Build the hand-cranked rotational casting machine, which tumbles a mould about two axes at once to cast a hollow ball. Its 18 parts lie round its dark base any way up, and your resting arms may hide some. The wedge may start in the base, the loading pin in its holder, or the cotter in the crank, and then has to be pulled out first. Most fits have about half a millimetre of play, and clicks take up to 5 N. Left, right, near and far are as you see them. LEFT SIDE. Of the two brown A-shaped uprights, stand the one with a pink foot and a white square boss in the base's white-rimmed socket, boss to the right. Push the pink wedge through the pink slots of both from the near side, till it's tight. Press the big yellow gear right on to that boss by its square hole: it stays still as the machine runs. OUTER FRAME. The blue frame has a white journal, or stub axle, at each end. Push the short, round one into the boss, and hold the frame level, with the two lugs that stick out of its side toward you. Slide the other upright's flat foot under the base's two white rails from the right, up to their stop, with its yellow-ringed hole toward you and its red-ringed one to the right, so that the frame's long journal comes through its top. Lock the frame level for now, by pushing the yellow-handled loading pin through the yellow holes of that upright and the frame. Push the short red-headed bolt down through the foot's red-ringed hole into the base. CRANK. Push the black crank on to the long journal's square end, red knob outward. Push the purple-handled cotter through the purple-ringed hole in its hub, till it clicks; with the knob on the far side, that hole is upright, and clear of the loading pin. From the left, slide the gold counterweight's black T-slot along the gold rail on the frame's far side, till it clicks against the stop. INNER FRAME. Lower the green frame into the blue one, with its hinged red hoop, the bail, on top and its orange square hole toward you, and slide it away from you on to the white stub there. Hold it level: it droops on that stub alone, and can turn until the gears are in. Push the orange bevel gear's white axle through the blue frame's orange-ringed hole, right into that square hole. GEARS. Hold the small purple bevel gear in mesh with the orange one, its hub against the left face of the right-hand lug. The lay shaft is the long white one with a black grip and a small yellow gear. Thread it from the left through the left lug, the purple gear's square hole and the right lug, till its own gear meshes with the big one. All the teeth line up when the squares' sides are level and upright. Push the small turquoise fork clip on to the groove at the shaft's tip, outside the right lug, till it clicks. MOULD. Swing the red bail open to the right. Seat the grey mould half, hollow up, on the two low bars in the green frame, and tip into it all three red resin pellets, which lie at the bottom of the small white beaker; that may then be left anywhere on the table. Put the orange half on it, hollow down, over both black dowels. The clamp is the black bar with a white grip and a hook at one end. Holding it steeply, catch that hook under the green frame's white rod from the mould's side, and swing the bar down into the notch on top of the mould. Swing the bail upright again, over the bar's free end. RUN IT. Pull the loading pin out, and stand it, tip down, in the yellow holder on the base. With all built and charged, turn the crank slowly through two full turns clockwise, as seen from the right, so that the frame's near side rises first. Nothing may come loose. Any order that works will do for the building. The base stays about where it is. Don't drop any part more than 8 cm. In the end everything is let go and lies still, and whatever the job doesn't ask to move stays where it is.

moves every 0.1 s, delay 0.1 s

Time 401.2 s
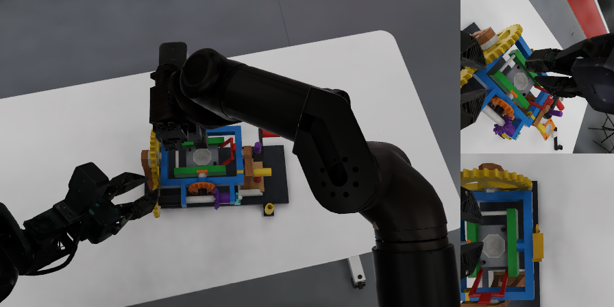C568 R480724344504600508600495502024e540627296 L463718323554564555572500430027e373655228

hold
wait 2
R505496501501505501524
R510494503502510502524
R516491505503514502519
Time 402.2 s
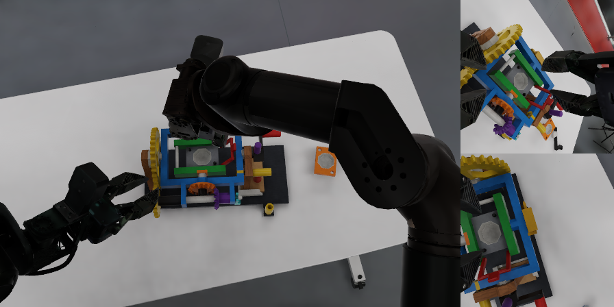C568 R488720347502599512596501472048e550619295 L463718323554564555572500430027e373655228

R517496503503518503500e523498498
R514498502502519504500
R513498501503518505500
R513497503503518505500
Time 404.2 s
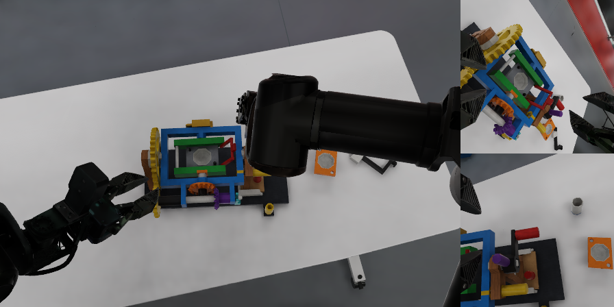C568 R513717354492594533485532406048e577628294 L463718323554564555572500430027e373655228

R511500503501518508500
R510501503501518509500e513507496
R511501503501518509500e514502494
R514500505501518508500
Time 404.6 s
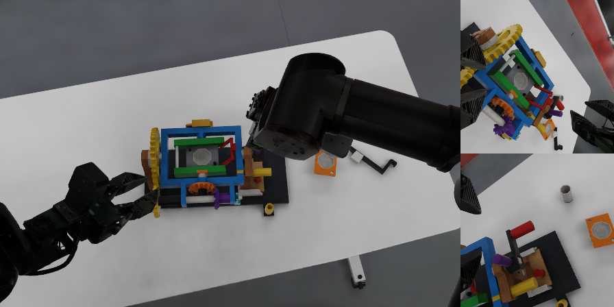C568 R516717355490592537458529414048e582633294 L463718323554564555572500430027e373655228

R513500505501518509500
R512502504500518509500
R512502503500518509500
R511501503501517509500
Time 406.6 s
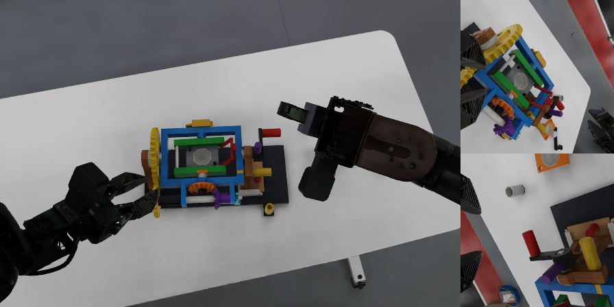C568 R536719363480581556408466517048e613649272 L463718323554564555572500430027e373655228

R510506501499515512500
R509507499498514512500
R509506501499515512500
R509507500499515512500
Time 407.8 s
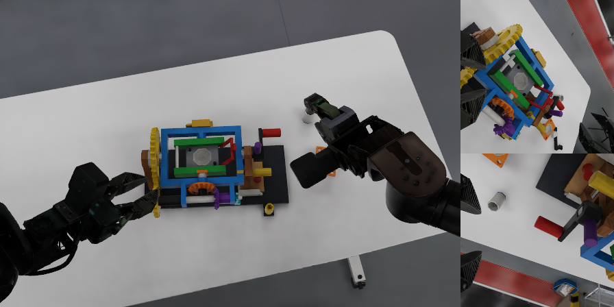C568 R545725366476573564456433560048e618653265 L463718323554564555572500430027e373655228

R501502498
hold
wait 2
R503504500499506506500
R506508501499512512500
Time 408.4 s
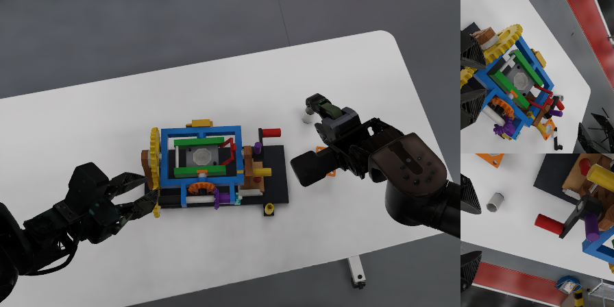C568 R546726366475572564462432562048e618653264 L463718323554564555572500430027e373655228

R507510501499513514500
R507510501498513514500
R508509502498513513500
R507510502499513513500
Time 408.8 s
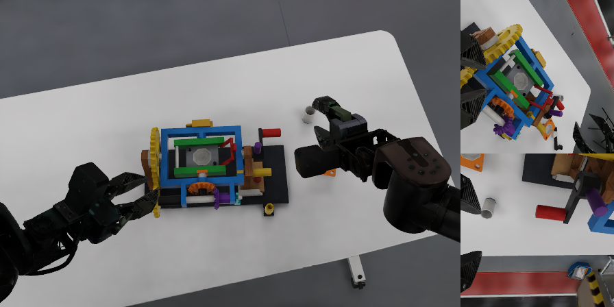C568 R548730366473569567489428569048e618655263 L463718323554564555572500430027e373655228

R507511501498513514500
R507512501498513514500
R507510503498513514500
R505512501498512515500
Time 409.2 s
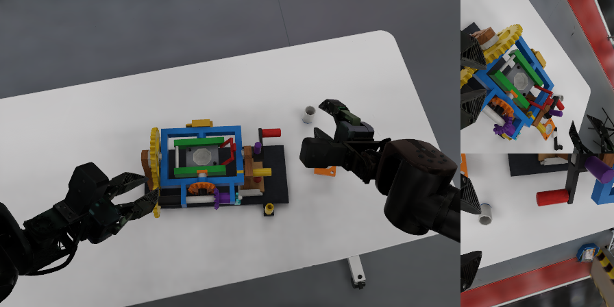C568 R550734367473565570517431571048e618657262 L463718323554564555572500430027e373655228

R505512502498512515500
R506514500497512515500
R506513502498512515500
R506514501498512515500
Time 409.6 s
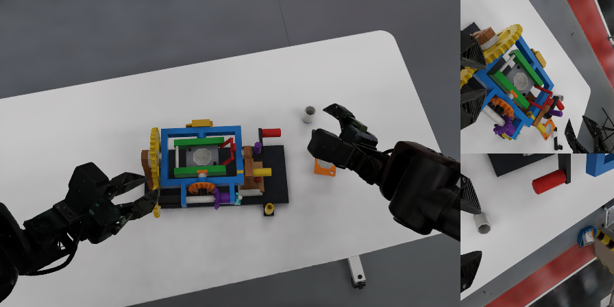C568 R552738368471562573544441568048e619659261 L463718323554564555572500430027e373655228

R506516501497512515500
R505516501497511515500e499503501
R506516501498511515500e498504501
R507516501498511515500
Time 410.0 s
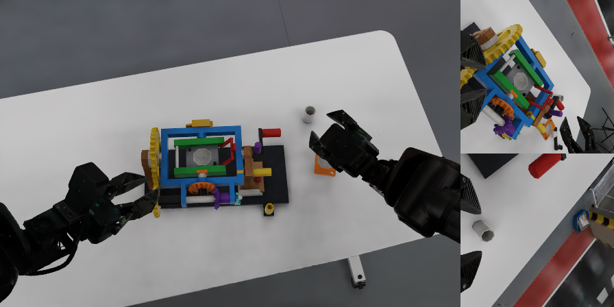C568 R553744368469558576567457560048e618661260 L463718323554564555572500430027e373655228

R506517501497511515500
R506520500496511515500
R506519501497510516500
R506520501497510516500
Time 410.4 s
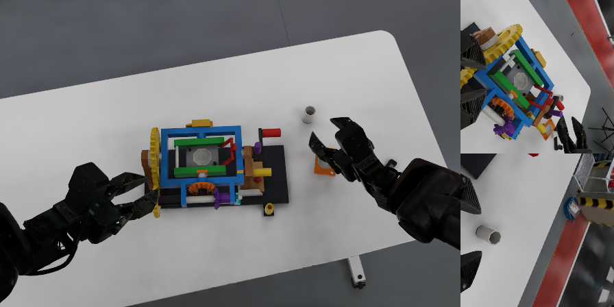C568 R555750369469554578584477549048e617665260 L463718323554564555572500430027e373655228

R505522503497509515500
R502519505498508513500
R502515504498506510500
R500510504499503505500
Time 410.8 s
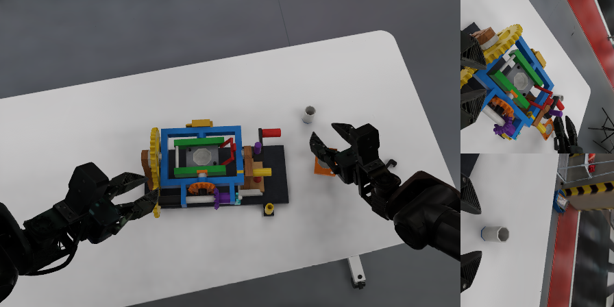C568 R557757371468550580592497539048e615671261 L463718323554564555572500430027e373655228

R499506506
R497504507
R497503507
R497503507
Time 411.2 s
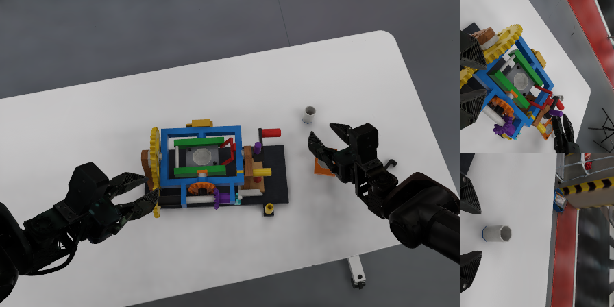C568 R557760373468550580593500537048e613674262 L463718323554564555572500430027e373655228

R497502508
R498501505
R499500503
hold
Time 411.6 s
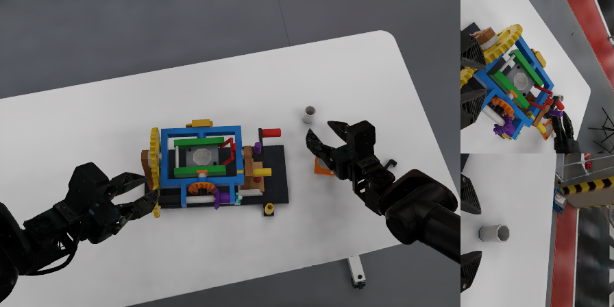C568 R556761375468550580593500537048e611675263 L463718323554564555572500430027e373655228

Re500496504
Re500496503
hold
hold
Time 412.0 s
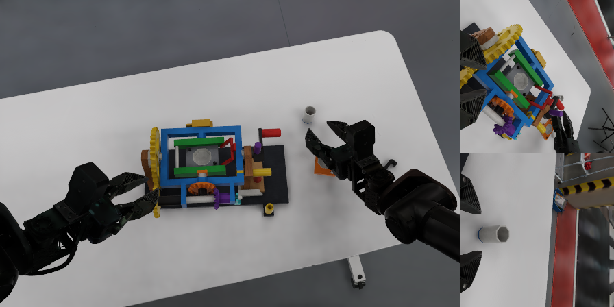C568 R555761375467550580593500537048e611675264 L463718323554564555572500430027e373655228

hold
hold
hold
hold
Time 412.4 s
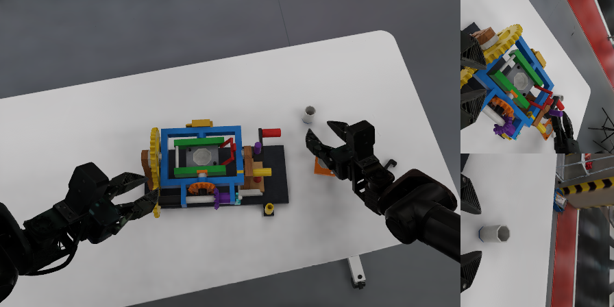C568 R556761375468550580593500537048e611675264 L463718323554564555572500430027e373655228

hold
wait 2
R498503507
R496507513
R493509516500499499500
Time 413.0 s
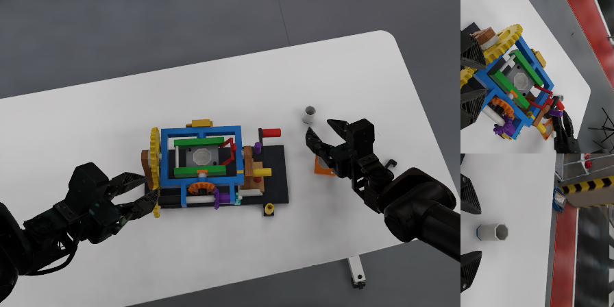C568 R555762377468550580593500537048e610675265 L463718323554564555572500430027e373655228

R494508515
R497504510
R497504508
R497505508
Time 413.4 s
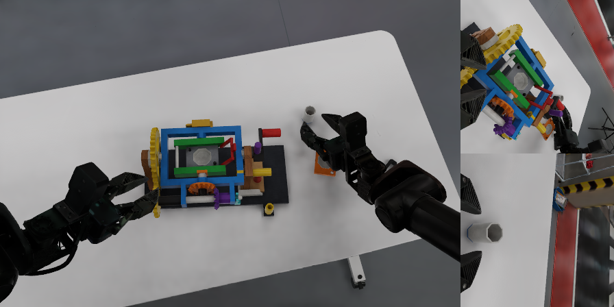C568 R554764382468550580593499537048e605678268 L463718323554564555572500430027e373655228

R496503506
R498503505
R498503506
R496504506
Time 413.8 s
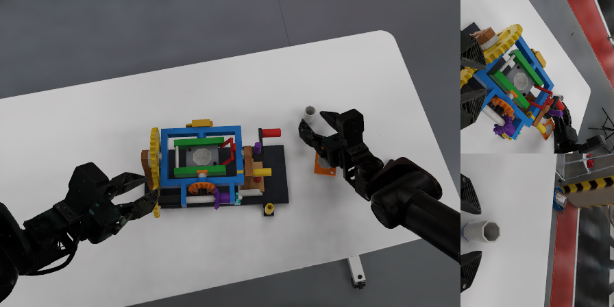C568 R553766384468550580593499538048e602680270 L463718323554564555572500430027e373655228

R497503505
R498502504
R498502504
R498501503
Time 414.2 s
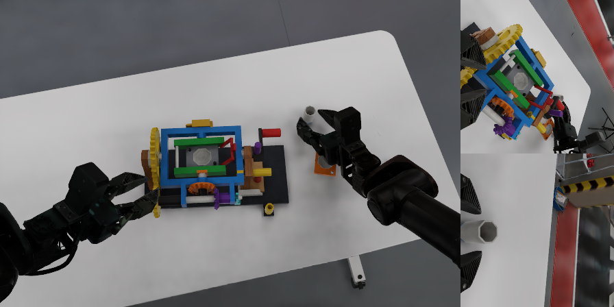C568 R552767386468550580593499538048e600681271 L463718323554564555572500430027e373655228

hold
R500500500499500500468
R499500500499500500468
R499499500500500500474
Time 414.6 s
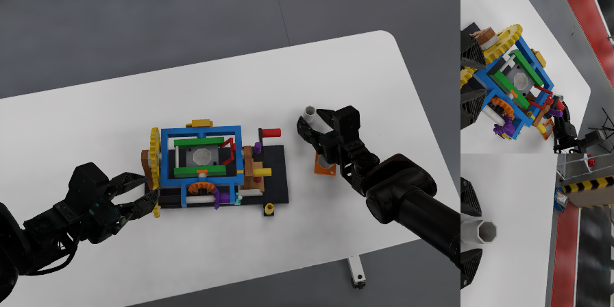C568 R552768386468551580593499537035e600681271 L463718323554564555572500430027e373655228

R500499500500500500489
R500500500500500500489
R500500500500500500489
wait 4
R500486500
R500471500
R496452500496504505490
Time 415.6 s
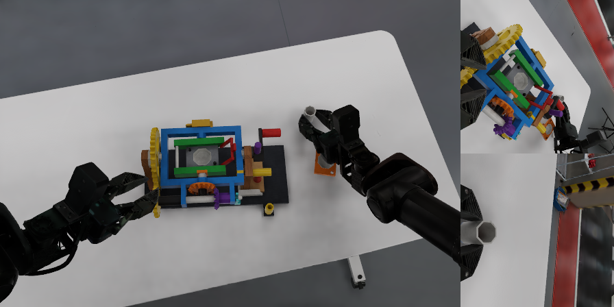C568 R551765386468551580593499538028e602679271 L463718323554564555572500430027e373655228

R490443497492507509490
R484439497491509510490
R484442497490510511490
R483448495490510511490
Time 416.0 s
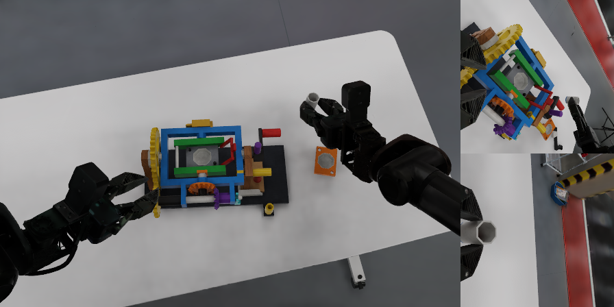C568 R548745384472559576596514525028e609668270 L463718323554564555572500430027e373655228

R486452496491511510490
R481458494491511510490e502482506
R479462493490511510490e499484508
R475468490490512509490
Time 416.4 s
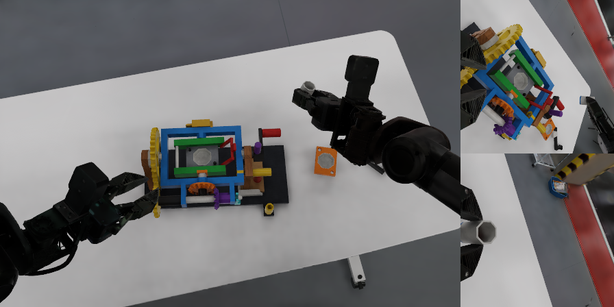C568 R542728380475567570595531504028e611662271 L463718323554564555572500430027e373655228

R472472489491512509490
R466479486491512510490
R467482486491513509490
R464488484490513509490
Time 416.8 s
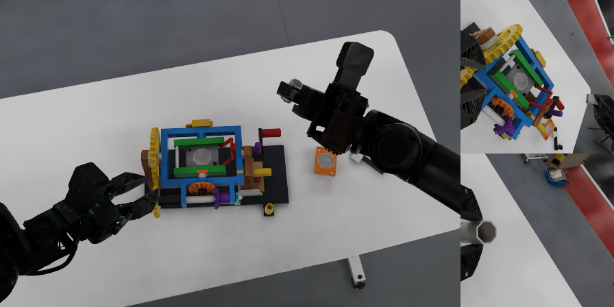C568 R533719375480574564589541479028e608660275 L463718323554564555572500430027e373655228

R464492483490513509490
R464495482491514508490e479505518
R463497482491514508490e475505519
R475498488495507504490
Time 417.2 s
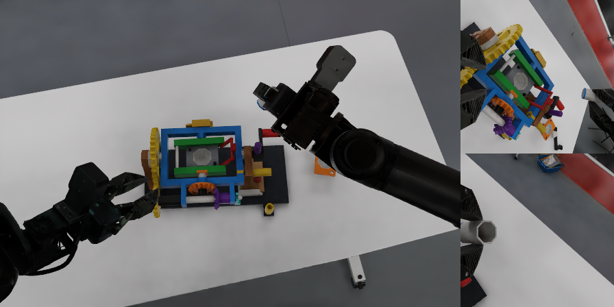C568 R520715368484581557576547454028e600663281 L463718323554564555572500430027e373655228

R476500489495507504490
R474501486492513505490
R474500488494508504490
R474501488495508504490e478497514
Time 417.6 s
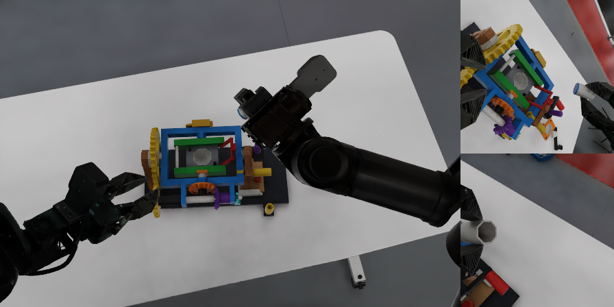C568 R510715363487585551566546440028e591666286 L463718323554564555572500430027e373655228

R473501486493513505490e471494517
R475500488495508503490
R475500489496508502490
R473502486494513503490
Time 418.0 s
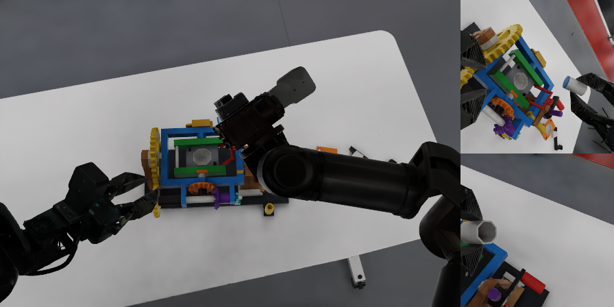C568 R501716358490588546553544428028e581665292 L463718323554564555572500430027e373655228

R470501486495509503490e468489514
R472503487496509503490e468484513
R472502488496511502490
R467504484495510502490
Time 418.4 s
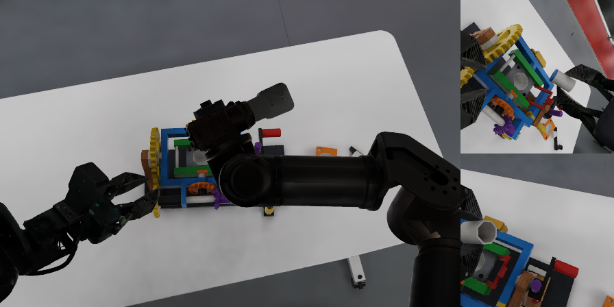C568 R490717352493591540538540417028e567663296 L463718323554564555572500430027e373655228

R472510486496509502490
R479515490497507501490
R484517491497505500490e477497501
R487515492497505500490e481494501
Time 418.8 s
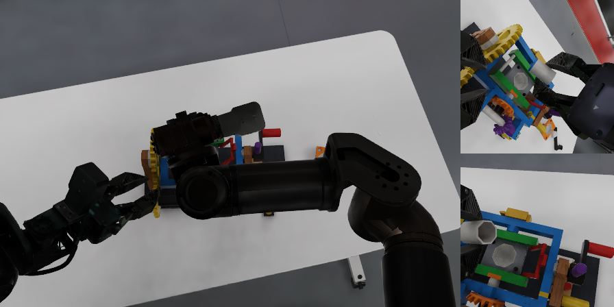C568 R480721346495593535527535410028e554663297 L463718323554564555572500430027e373655228

R490507496499504500490
R494504498
R498507499
R500509499
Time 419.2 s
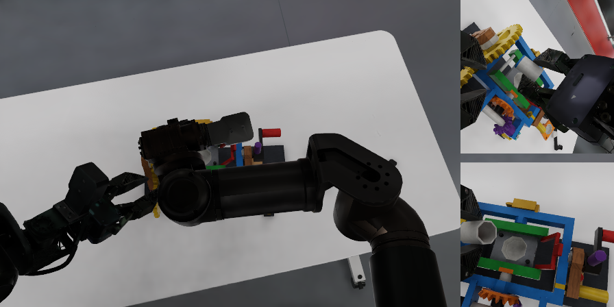C568 R477724345496594534523534409028e548662297 L463718323554564555572500430027e373655228

R500510499
R500509499
R500509499e500501500
R500509500e500501500
